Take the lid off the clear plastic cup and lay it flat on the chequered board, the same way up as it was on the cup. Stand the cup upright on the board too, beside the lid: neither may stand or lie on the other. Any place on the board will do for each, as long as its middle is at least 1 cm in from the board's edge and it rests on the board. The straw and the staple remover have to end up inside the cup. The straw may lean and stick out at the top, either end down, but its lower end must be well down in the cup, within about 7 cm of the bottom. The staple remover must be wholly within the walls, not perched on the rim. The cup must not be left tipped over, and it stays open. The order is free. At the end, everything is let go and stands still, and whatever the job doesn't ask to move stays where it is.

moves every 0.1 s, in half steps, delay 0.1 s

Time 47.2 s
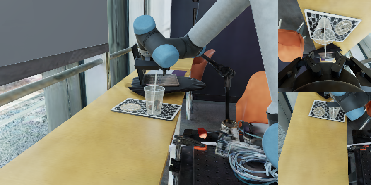C517 R515560506518572567404500526083

R485392445
R490428464
R495462485
R499492502
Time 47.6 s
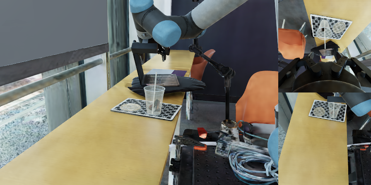C517 R513545497518572567404500526085

R499494502
R500494500
R500494500
R500496500
hold
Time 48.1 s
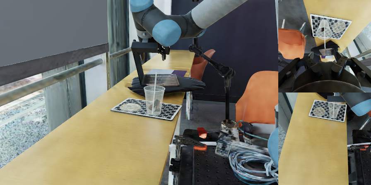C517 R512544498518572567404500526085

hold
hold
hold
hold
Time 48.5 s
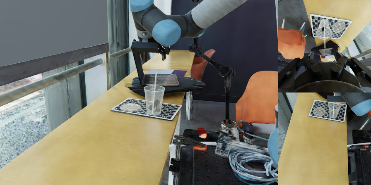C517 R512544498518572567404500526085

hold
hold
hold
hold
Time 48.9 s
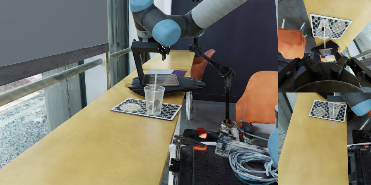C517 R512544498518572567404500526085

hold
hold
hold
hold
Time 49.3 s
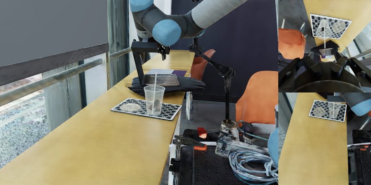C517 R512544498518572567404500526085

done
